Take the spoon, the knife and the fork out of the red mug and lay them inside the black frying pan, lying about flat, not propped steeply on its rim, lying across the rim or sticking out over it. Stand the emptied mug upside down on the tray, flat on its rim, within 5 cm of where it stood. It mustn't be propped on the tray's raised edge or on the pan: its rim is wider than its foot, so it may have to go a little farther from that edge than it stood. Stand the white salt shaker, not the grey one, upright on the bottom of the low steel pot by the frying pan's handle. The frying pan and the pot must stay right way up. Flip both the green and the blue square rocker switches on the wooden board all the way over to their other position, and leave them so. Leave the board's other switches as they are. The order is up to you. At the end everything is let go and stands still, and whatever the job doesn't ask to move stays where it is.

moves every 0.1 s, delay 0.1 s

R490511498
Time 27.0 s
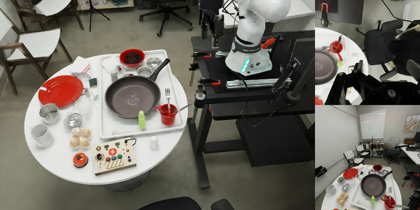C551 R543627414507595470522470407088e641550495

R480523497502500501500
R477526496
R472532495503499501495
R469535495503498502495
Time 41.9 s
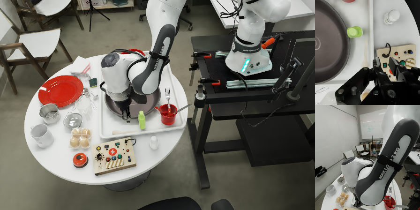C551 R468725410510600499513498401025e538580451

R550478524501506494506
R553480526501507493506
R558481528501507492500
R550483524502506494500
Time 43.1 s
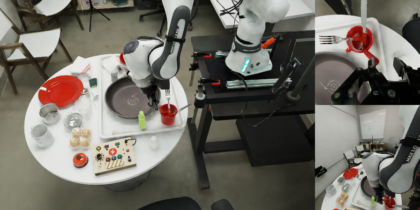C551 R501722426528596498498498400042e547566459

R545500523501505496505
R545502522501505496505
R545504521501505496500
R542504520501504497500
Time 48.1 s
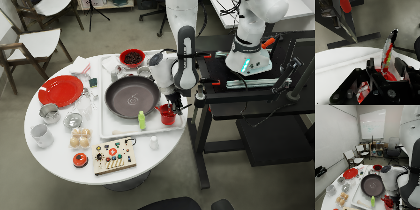C551 R529744436536593497489501401047e538576458

hold
R500498500
R500498500
R500498500
R500498500
R500498500
R500498500
R500498500
R500498500
R500498500500500501460
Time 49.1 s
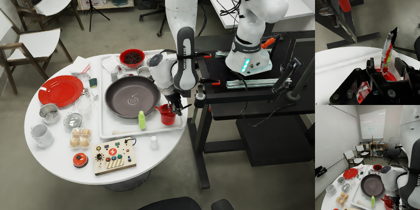C551 R529744436536593497489500401047e538576458

R500498500500500501460
R501498500500500501460
R502498501500500500466
R502498501500500500476
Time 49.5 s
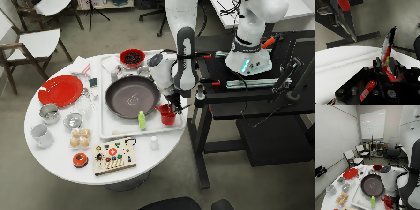C551 R528744435535594496489500401020e538576458

R502499502500500500485
R502499502500500500485
R502499502500500500485
R502499501
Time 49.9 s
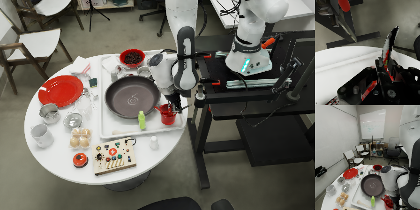C551 R528744436535594496489500401015e538576458

hold
hold
hold
R507485497
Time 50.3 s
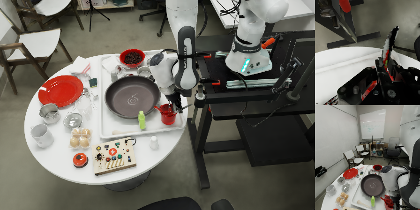C551 R529744436535594497489500401015e539575458

R514471494
R522454491
R526442490
R527433491
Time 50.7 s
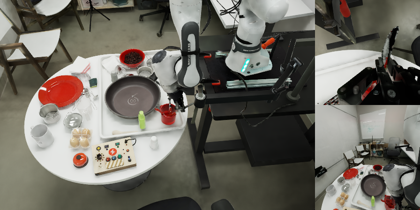C551 R532738434534594496490499401015e543570459

R526428493
R519421497
R512416500
R493424511501496504490
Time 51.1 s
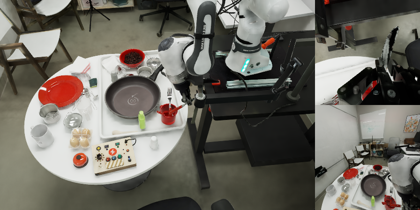C551 R538719431535594495491498400015e558555462

R477434520499491507490
R468461528499486510490
R464484534498484510490
R465502534499484508490
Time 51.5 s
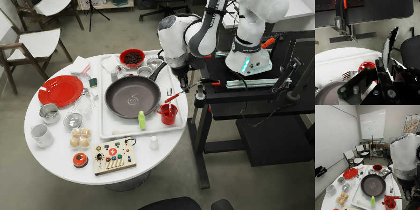C551 R532702434527596496500496400015e574545469

R463514532498484508490
R460520529498484509490
R460523527498484509490
R459525527498484509490
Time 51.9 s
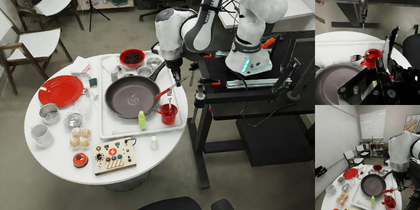C551 R522703443518598496516494401015e573545471

R457526526498483509490
R455525525498483509490
R453526525498483509490
R451527525497483509490
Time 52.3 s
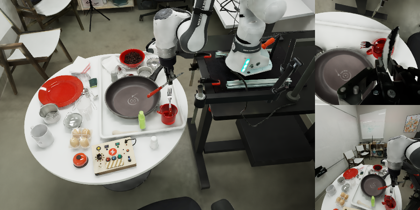C551 R512708451508600496531493405015e566548473

R453527524497483509490
R452528524497483509490
R452528522497483509490
R453527520497484509490
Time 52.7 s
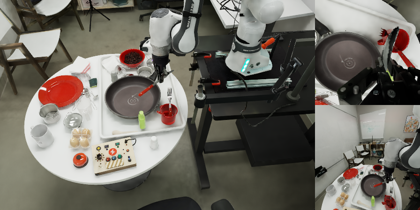C551 R501713459499600494547495412015e558553477

R452528520496483509490
R452529520496483509490
R452529520495483509490
R452531520495484509490
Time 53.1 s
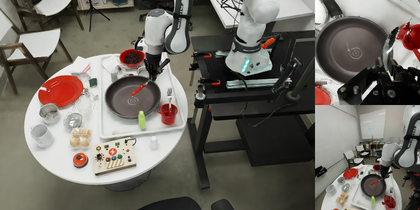C551 R490718466491599491561498421015e549559484

R452534519495484510490
R452536519495484510490
R463530512496488507490
R466535509496490506490
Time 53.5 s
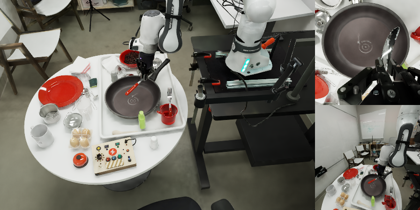C551 R480724474484598486572501431015e542567495

R466540508496490507490
R464545508496489508490
R470540507496491506490
R475546505497494505490
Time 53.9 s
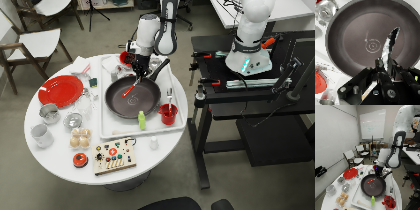C551 R473732477481596482578504438015e537577503

R480550502497496504490
R482554500498496503490
R485548500499497503490
R486546501499498502490
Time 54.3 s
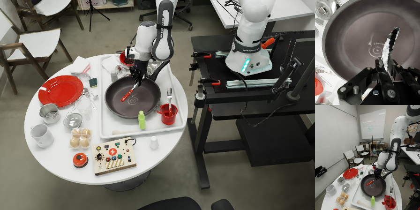C551 R470743478479596479581504441015e532588508

R488542501
R489539501
R490535501
R491529501
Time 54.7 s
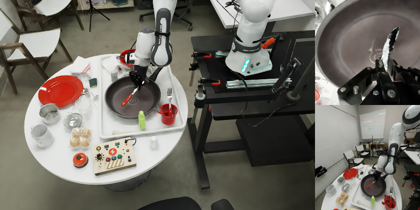C551 R469752478479595478581504441015e529596509

R491526500
R492523500
R492522500
R493522500
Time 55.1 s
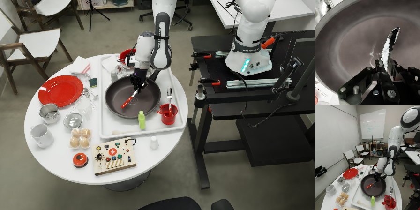C551 R469756478479595477581504441015e528601510

R493520500
R494520501
R494520501
R494518501
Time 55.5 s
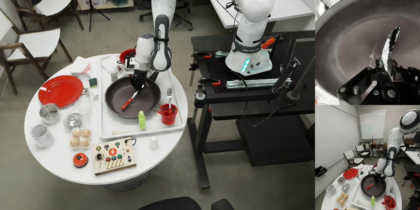C551 R468759478479595477581504441015e528603509

R494516501
R494514500501498502521
R494513500501498502521
R495511500501499501521
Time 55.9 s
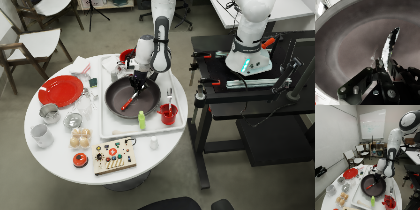C551 R468761478479595477581504442020e527605509

R497508500501500501512
R498504500
hold
hold
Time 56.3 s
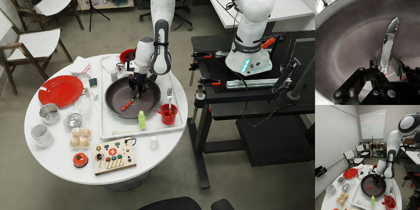C551 R467764478478595478582506443036e526608509

R501497500
R501497501
R502498500
R502498500
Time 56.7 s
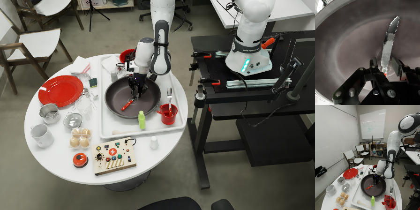C551 R466764478477595478582506442036e526609508

R502498500
R502498500
R502498500
R502498500
R502498500
R502498500
R502498500
R502498500
R501498500
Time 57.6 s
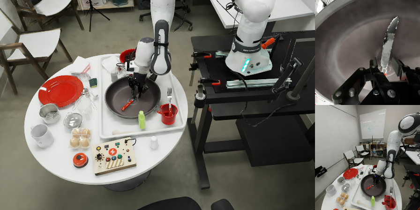C551 R467764478477595478581506442036e526608508

hold
hold
hold
hold
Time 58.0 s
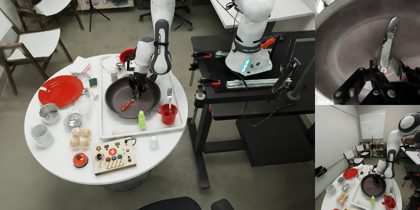C551 R467763478478595478581506442036e526607508

hold
R500483500
R501465500
R513446494502495498500
R525433489505491497500
R542430482508486494505
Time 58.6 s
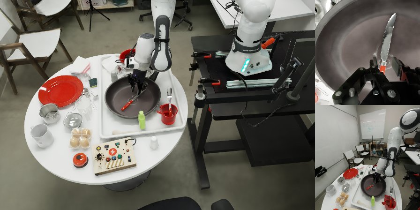C551 R467755478477595479582508444036e528600507

R554430478511482493505
R561433477512480492508
R563434478513480492500
R564436480514480492506
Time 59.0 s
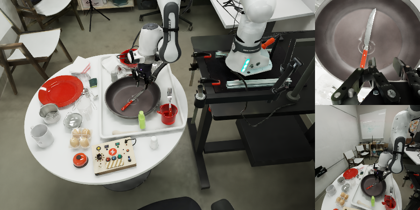C551 R479737471484597484591508459043e534579496

R564438482514479492500
R560447483513480493507
R555456485512482494500
R550465488511484494500
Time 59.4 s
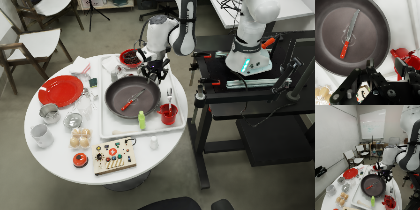C551 R495722463492600494598506480050e547561482

R546486489511484494500
R540501490510485495500
R534512491509487495500
R527516493507489496500
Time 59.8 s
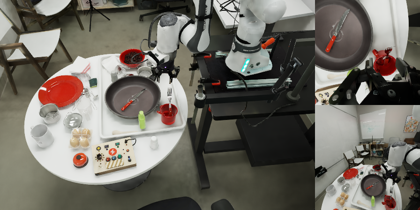C551 R509717459497600504600503496051e557554473

R515519497505493497500
R506522501503496498500
R500523503502497499500
R497523503
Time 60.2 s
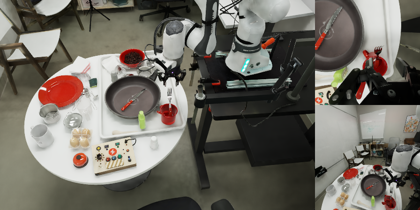C551 R516720457499600508600501502051e557555467

R495521502
R493520500
R492519500
R492519499
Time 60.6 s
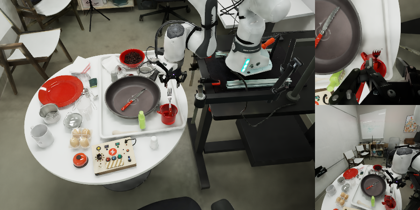C551 R517724458499600509600501503051e554557464

R492517500
R492515499
R492512499
R492510499
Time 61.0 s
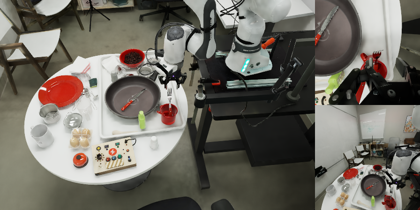C551 R517726458499600509600500503051e552560462

R492508499
R493508499
R494507499
R496506500
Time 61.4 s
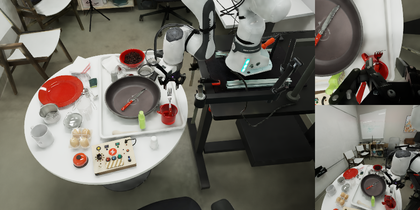C551 R516727458499600509600501503051e551561462

R498504500
hold
hold
hold
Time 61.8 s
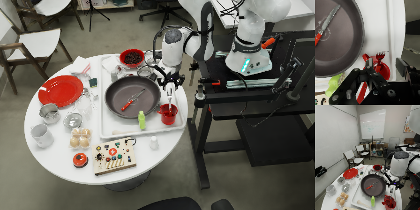C551 R515729458499600510600501504051e549562461

R501498500
R501498500
R501498500
R501498500
R501498500
R501498500
R501498500
R500507501502496501500
R500514502504493502500
R499518503505492503500
R500523504505494502500
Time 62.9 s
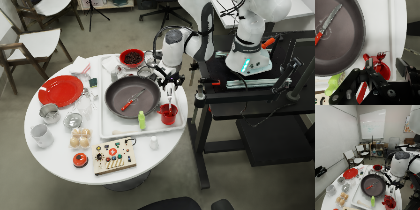C551 R514730458498599510600502507051e549563459

R499523504504496501500
R496522505503498501500
R493519505
R493517505
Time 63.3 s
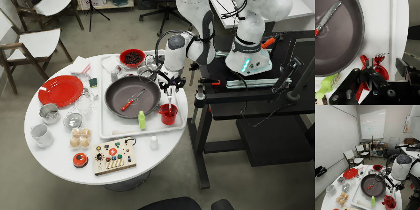C551 R516734458497599512599502512051e547568453

R493517504
R494516504
R494514503
R495511503
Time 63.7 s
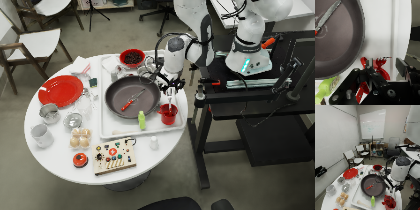C551 R515737459496599512599502513051e545571451

R495509503
R495507502
R495506502
R495505502
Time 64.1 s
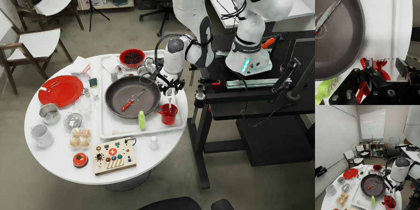C551 R515739459496599512599502513051e544572450

R496505502
R497505502
R498504501
R499503501
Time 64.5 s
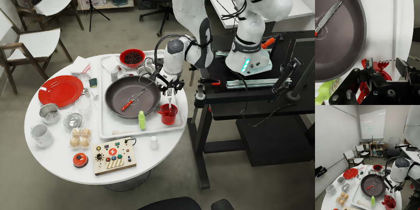C551 R514740460496599514599503513051e544573449

hold
hold
hold
hold
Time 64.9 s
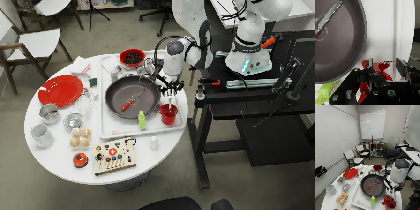C551 R514740460495599514599503512051e544575448

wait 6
R500498499500500500460
R500498499500500500460
R500498499500500500460
R500498499500500500462
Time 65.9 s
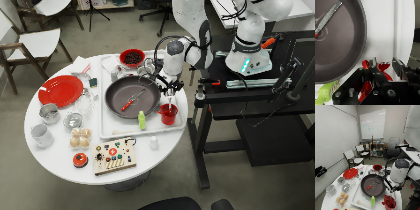C551 R514740460495599514599503512033e544574448

R501498499500500500472
R501499500500500500477
R501499500500500500477
R501499500500500500477
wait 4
R500484499503500500490
R497468497506499500490
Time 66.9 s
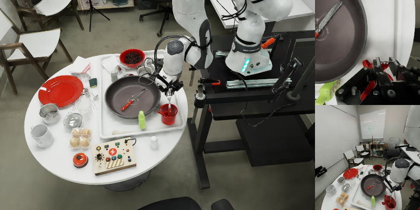C551 R514740460495599514599503512024e545573448

R495450495509499501490
R494438493511500501490
R493430495508502501490
R492428499505504501490
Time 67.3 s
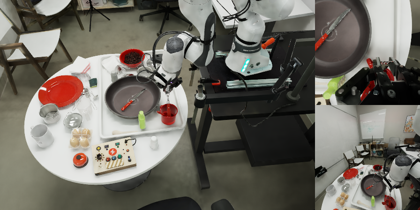C551 R511729458494597522599504514024e554564449

R485429510497508501490
R479431519491511501490
R472453527485513501490
R468475532481514501490
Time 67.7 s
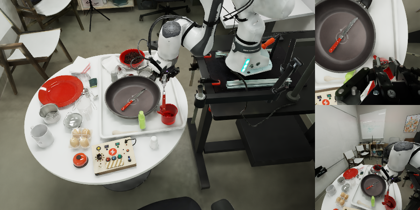C551 R505710459493598520600506505024e566551460

R468501531482513501490
R467521527483512502490
R469529520487509503490
R466537517487508503490
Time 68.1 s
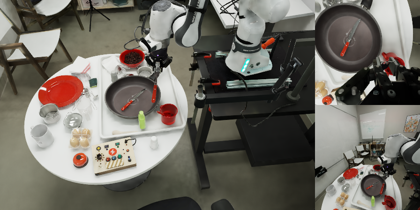C551 R498706468494600502599507487024e565549473

R463542515487508502490
R462543515487509502490
R460545516486510502490
R459546516485510503490
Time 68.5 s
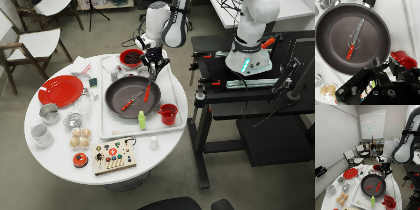C551 R491714473491599491597506476024e554555484

R459545513485510503490
R458546513484510504490
R457547513483511504490
R458545512484511504490
